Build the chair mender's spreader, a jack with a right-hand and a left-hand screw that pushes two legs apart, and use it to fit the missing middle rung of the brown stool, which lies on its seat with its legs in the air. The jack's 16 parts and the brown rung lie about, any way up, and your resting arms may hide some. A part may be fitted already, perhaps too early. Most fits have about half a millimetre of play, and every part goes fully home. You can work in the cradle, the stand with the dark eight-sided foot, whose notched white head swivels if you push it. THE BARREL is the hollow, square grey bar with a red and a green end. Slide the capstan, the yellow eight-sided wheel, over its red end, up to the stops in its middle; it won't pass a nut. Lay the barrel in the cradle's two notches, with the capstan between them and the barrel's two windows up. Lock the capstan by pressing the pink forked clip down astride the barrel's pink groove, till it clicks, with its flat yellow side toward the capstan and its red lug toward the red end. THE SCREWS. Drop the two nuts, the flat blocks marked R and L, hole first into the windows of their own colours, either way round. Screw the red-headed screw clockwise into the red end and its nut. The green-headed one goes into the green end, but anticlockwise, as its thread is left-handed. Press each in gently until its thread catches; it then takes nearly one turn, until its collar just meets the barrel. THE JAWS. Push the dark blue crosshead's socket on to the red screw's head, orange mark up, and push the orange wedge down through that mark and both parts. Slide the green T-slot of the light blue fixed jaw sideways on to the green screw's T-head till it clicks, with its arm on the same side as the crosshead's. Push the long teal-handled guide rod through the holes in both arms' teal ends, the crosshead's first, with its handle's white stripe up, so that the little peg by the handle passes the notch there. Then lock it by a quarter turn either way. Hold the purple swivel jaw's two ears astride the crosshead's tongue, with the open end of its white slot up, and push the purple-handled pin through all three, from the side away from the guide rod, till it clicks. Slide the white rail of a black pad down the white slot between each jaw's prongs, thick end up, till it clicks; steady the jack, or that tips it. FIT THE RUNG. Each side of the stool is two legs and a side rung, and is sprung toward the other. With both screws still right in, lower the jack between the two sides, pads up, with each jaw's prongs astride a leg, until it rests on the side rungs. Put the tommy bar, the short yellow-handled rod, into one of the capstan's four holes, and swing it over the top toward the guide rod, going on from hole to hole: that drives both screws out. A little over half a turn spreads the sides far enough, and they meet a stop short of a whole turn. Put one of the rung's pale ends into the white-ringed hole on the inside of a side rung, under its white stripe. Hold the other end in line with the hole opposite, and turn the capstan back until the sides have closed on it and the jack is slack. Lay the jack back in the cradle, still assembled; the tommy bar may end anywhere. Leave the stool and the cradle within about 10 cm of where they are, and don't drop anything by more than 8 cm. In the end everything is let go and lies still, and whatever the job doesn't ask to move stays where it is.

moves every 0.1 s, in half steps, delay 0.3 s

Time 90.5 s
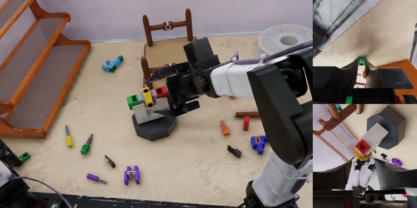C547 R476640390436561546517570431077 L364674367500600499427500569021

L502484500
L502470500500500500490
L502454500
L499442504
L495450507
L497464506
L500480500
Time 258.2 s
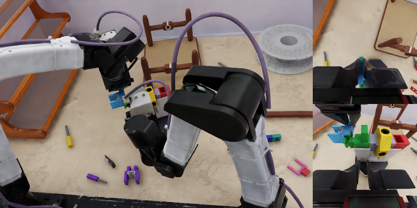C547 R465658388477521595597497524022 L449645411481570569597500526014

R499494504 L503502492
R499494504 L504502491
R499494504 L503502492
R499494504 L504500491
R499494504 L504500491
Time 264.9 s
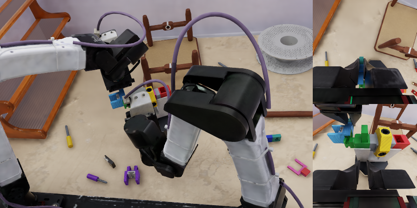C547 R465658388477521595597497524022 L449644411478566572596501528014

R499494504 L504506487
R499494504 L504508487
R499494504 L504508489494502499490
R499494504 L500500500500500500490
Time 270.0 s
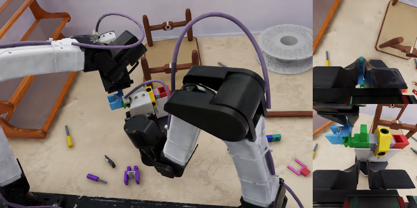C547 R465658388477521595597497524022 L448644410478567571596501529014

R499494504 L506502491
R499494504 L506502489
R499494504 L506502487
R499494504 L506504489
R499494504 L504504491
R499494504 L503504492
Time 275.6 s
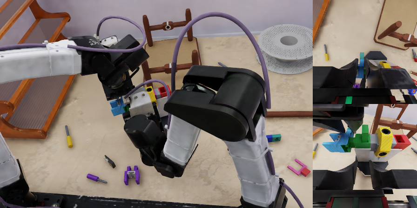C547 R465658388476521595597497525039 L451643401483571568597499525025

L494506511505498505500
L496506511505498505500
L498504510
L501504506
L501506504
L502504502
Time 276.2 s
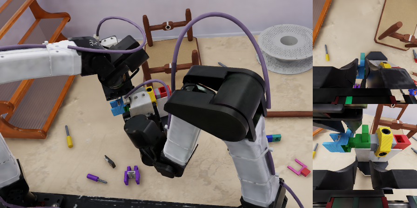C547 R465658388476521595597497525039 L451643402482570569597500525025

hold
hold
hold
hold
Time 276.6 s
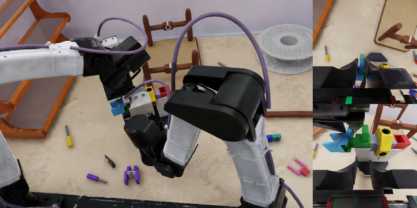C547 R465658388476521595597497525039 L451644403481569570597500526025

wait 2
R503494482 L496486509
R508490467 L490470521
R511486451 L489456528
R506478444 L490442535
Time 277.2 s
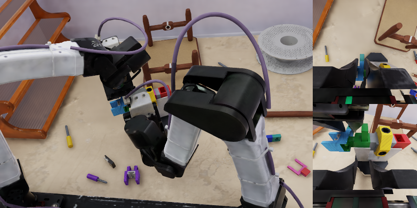C547 R466659388477521595597497525039 L451644403481569570597500525025

R530472461498500502500 L499442514496510501500
R556472482492500499500 L505452493492522509500
R576470498491502496500 L507462475488530512500
R581476503487498494500 L508464469485534514500
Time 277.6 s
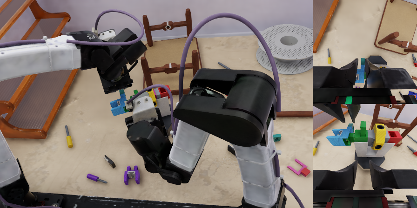C547 R468657382476520595597496525039 L449640407480568570597501526025

R579492500482490489500 L510460467486538512500
R572510495479486484500 L512454466488538508500
R572520495473482483500 L511454463488538508514
R570530495469476482500 L511450463489540506514
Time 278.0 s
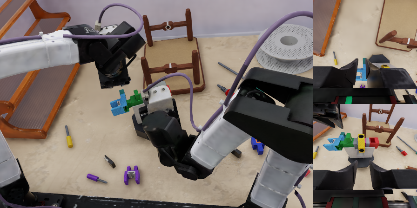C547 R480648382480519596598499521039 L448637406481570569598510516025

R568538494467474482500 L510452465489538506511
R564552495466472488500 L510454465489538506500
R556564496463466491500 L511456463487540506500
R547568498462466495500 L509458463487538504500
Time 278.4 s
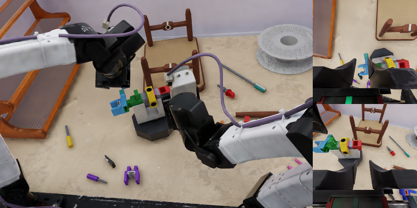C547 R495644385480525595598498521039 L449635403486572568598520499039

R516554491470468499500 L510458459487542506500
R483534483480468500500 L508458455486546508500
R464520483487472502500 L509460451484552511500
R470514486491480502500 L507464448483554513500
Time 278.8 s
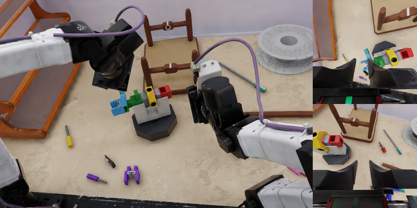C547 R510649388480537591597498523039 L449634399491576565595527482039

R475510491494486501500 L505468448483556513500
R479510492494488501500 L505470448483556513500
R487508496494492501500 L503474448481556513500
R490502498496494501500 L500480445481556515500
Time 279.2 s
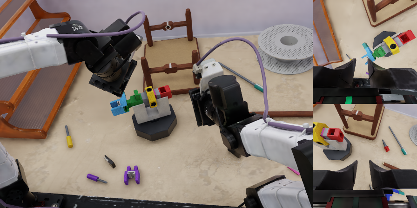C547 R509651387472541587595500531039 L449632394497579561585534460039

R494496501 L498486445481556517500
R497490506 L498490443481556517500
R499488506 L496494442479556516500
R499490506 L492498442478554518500
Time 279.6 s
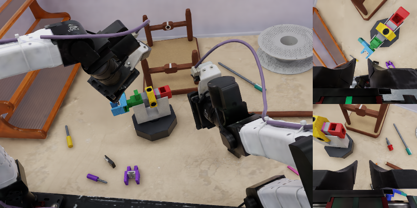C547 R507653386468545584594501535039 L450631389503584555569538438039

R501496504 L488504441478554518500
L487508439478554520500
L487510439478556520500
L488510441478554520500
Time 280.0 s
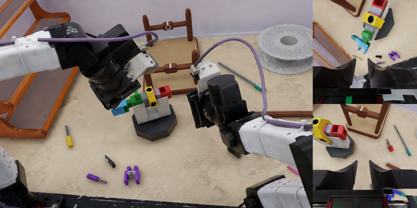C547 R507652386467544584593501536039 L450632383506588548547540421039

L487512441476554518500
L486514443476554518500
L484518442476554520500
L486518443476554520500
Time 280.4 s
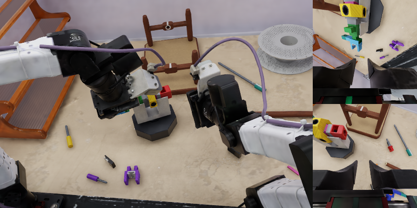C547 R507652386467544584593501536039 L449635377505592540521538410039

L484522442476554520500
L484526442476554520500
L482532444476554522500
L484534444476554520500
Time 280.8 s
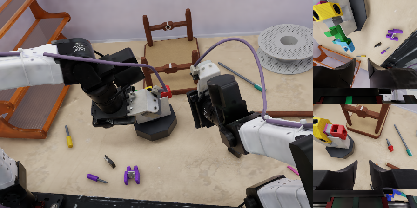C547 R507652386467544584593501536039 L448638372503595532495532405039

L485540448476552520500
L485546448476552522500
L486556453476552522500
L488564457476550522500
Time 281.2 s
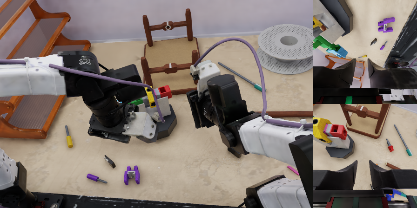C547 R507652386467544584593501536039 L446644366498597525468523408039

L492554464479538516500
L497550473480528511500
L500542480483522505500
L497542481483518503500
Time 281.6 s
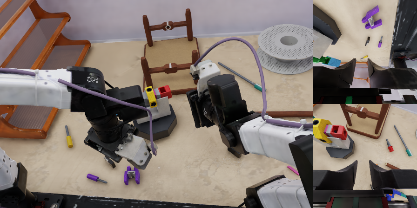C547 R507652386467544584593501536039 L443651362491598519445511417039

L495540481485514503500
L497534481485512503500
L499530482486510501500
L499526484486508501500
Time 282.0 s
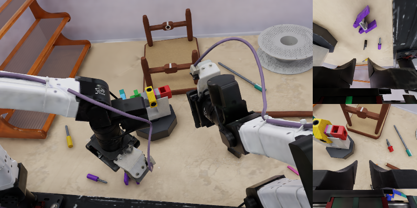C547 R507652386467544584593501536039 L442657361488598517436506423039

L495526483485506503500
L495526481487506504500
L495524481487506504500
L493518480487504502500
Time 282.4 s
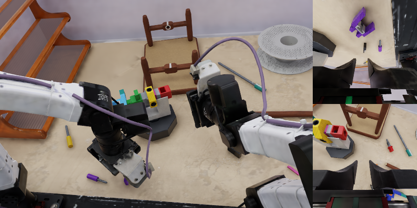C547 R507652386467544584593501536039 L442661361488598517432504427039

L495510483487502502500
L495506481488500500500
L495506481488500500500
L495506481488500500500
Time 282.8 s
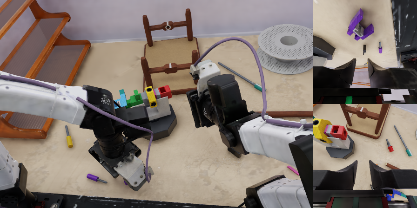C547 R507652386467544584593501536039 L442663361487598516430503429039

L495504483490500500500
L496502487492500501500
L498500491
L497498495
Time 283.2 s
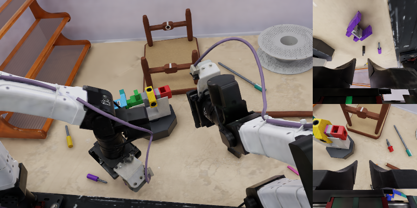C547 R507652386467544584593501536039 L442664360487598514430501429039

L496498499
L496496501
L496496501
L496496501
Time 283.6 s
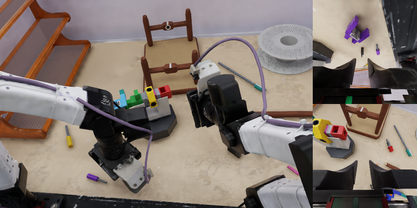C547 R507652386467544584593501536039 L442665359488599511430499429039

L498496502
hold
hold
hold
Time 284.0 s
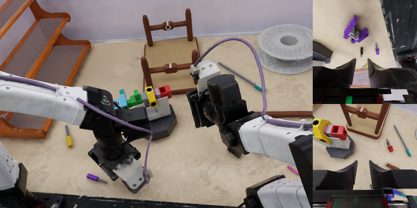C547 R507652386467544584593501536039 L442665359487599511430498429039

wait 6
L504506501502500498492
L508514501505500497492
L508526501505500497494
L506536501
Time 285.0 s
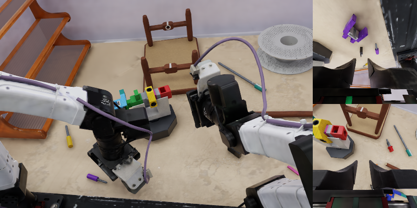C547 R507652386467544584593501536039 L441665359486599510430498429039

L502544500
L504538501
L506536501
L504534501
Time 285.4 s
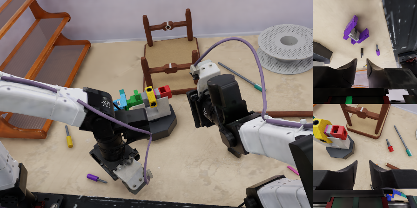C547 R507652386467544584593501536039 L442666359488599511430499429032

L502536500
L500538500
L500540500
L500536500
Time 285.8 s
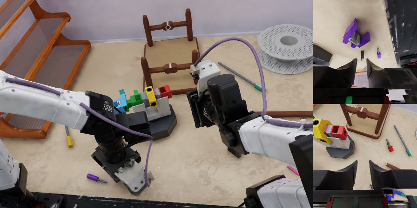C547 R507652386467544584593501536039 L442669359489599512430500429032

L500528500
L500522500
L500518500
L498518500
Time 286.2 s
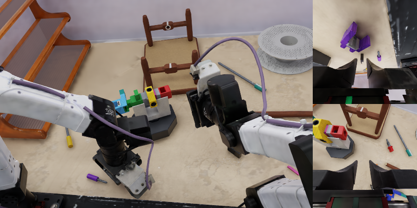C547 R507652386467544584593501536039 L442672359488599512430500429032

L496518499
L496516499
L498510500
L502504500
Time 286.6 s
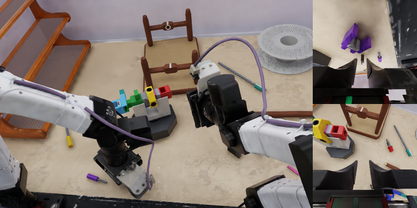C547 R507652386467544584593501536039 L442673359489599512430501429032

hold
hold
hold
L498500498500500500468
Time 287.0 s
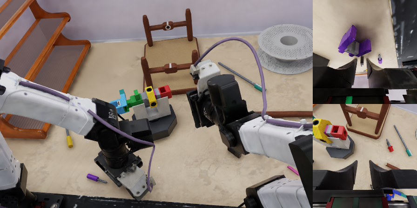C547 R507652386467544584593501536039 L442674359488598512430500429032

L498500498500500500468
L498500500500500502479
L498500500500500500492
L500500500500500500492
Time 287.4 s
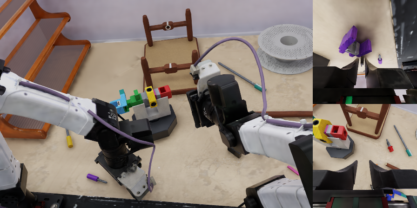C547 R507652386467544584593501536039 L442674359488599512430501429015

L498500500500500500492
L500484500
L500470500
L500454500
L504440503
L509444504
L513452504501500494492
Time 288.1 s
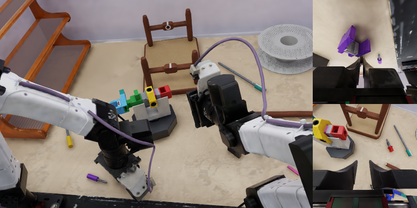C547 R507652386467544584593501536039 L441674359487598512430499429009

L508466501
L508472501
L510474502
L512476502501500494491
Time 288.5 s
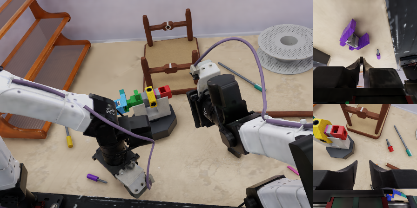C547 R507652386467544584593501536039 L441670359486598512430499429010

L512478502501500492491
L508484501
L502492500
hold
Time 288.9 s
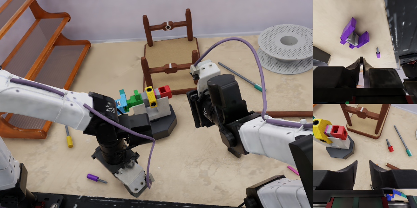C547 R507652386467544584593501536039 L442668359486598512430499429010

hold
hold
R484466519492494499500 L502480511508486499491
R468432541484488499500 L504458521517472497491
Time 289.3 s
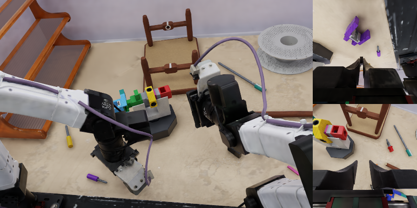C547 R507652386467544584593501536039 L442667359488598513430501429010

R456410553478482500500 L505446525521462494491
R455414545474478499500 L501444527523460494491
R468450521466476496500 L490454523521462496491
R468472508458472496500 L487448524523458496491
R464474508451468499500 L489442526526454493491
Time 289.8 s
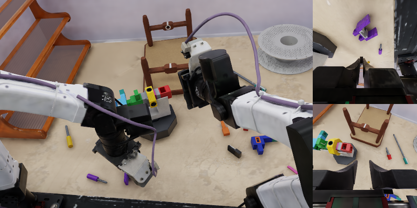C547 R501639395463545582592504539039 L445661361490598517438507422009

R460482509451466503500 L491438529530450489491
R458492509448466507500 L491436529533448488491
R461516501448466509500 L486440530533448488491
R462528499447466513500 L486442530533448486491
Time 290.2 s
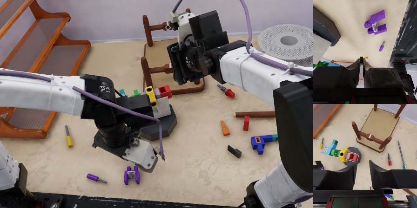C547 R495630402455556570587510548039 L445654364489596525453517413009

R464540499448466517500 L486444530533448484491
R465542502449468521500 L484446530534448482491
R467544502451470524500 L486448530534448480491
R469544502452472528500 L488450532535448478491
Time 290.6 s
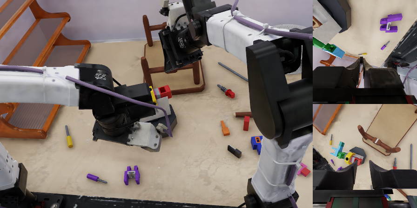C547 R489630408444566550580525555039 L445646367488593535475532408010

R477528492465478522500 L490452533535448478491
R485510481479484516500 L490454535537448476491
R491490472488488512500 L492458533537450474491
R494478479496490509500 L492462533538450472491
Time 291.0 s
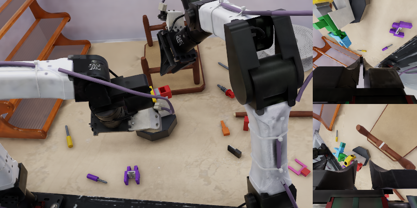C547 R485639414434570528571544555039 L444639369488589545499545411010

R495480483497492508500 L493462535538452470491
R497480485499494506500 L495462536538452468491
R498482489499494506500 L497462538540452469491
R499486492 L499464538541452467491
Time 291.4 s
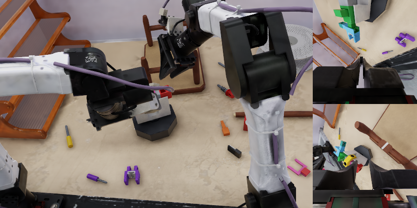C547 R484641412431569521567551554039 L444634372486583554523556420010

R501488496 L499468538541454467491
R500492498 L501472539541456465491
R500494500 L501474539541456465491
R502494502 L503474541541458463491
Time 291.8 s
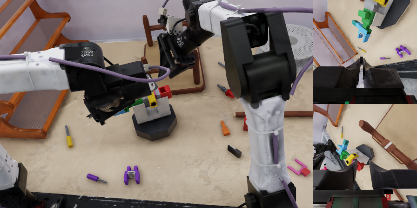C547 R484640411428567519564553556039 L444630375486577563547561436010

R502494502 L507476542542458461491
R502494502 L508476544542460459491
R500496502 L510478545545460455491
L512480545545462455491
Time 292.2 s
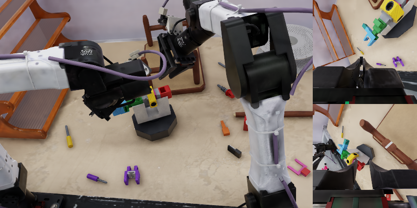C547 R484639411428567518564553556039 L444628377483569570565561455010

L512484545545462453491
L510488545545462455491
L508494544545464455491
L504496543545466455491
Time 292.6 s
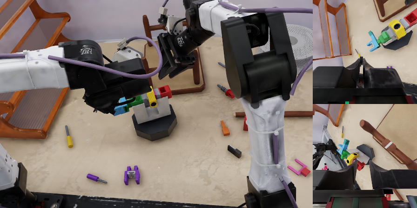C547 R484639411428567518564553556039 L445626381482561577581554476010

L504500543545466455491
L504498543545468453491
L503494537537476464491
L502496535536478468491
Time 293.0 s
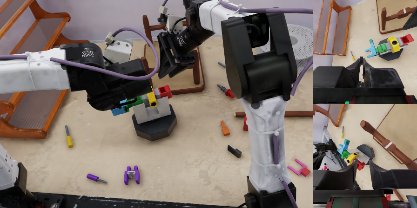C547 R484639411428567518564553556039 L447626384481552583592539496010

L502494535536478468491
L500496533534480470491
L498498534536480468491
L496500534537478466491
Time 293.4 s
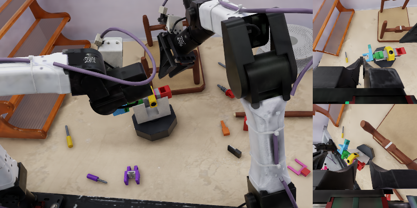C547 R484639411428567518564553556039 L448626387480545587597523510010

L496498532536480470491
L495494528529484477491
L494494521523490488491
L492496519517492495491
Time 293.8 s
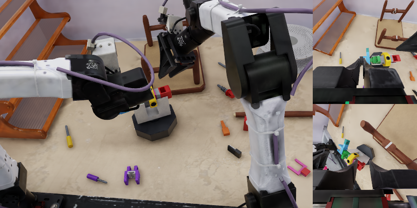C547 R484639411428567518564553556039 L449627389479538590598507519010

L491496517514494499491
L489496514512494500491
L492498513510496500491
L494498509508498501491
